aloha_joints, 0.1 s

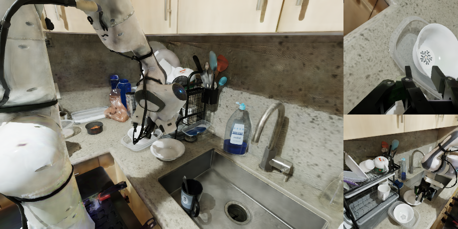R joints -8 3 19 -148 65 137 1, 403 197 135, -3 64 -76, 72 55 43, 35. Camera 8 -404 562, 63 66 -41, 73 -69 2
[-0.137, 0.044, 0.334, -2.590, 1.134, 2.389, 0.020, 0.40]

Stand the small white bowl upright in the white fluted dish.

[-0.038, -0.011, 0.425, -2.623, 1.217, 2.589, 0.031, 0.40]
